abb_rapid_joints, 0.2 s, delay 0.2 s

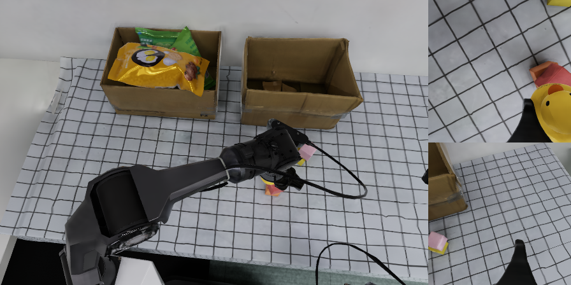R joints -13 44 -52 -1 55 2, 221 -362 297, 69 -22 -69, -29 -96 2, 55. L joints -57 114 -95 6 64 -33, 251 -69 120, 16 -11 -98, -47 -88 2, 41. Camera 2 41 787, 43 4 -90, 11 -99 1
T_ROB_R: MoveAbsJ [-12.7,43.6,-52.2,-1.4,55.2,1.6], vmax, fine, tool0;
T_ROB_R: g_MoveTo 55.1;
T_ROB_L: MoveAbsJ [-56.9,113.7,-94.7,6.1,63.7,-32.7], vmax, fine, tool0;
T_ROB_L: g_MoveTo 41.5;

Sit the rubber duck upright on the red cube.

T_ROB_R: g_MoveTo 56.4;
T_ROB_L: MoveAbsJ [-58.8,116.2,-100.0,6.7,64.7,-30.2], vmax, fine, tool0;
T_ROB_L: g_MoveTo 37.5;
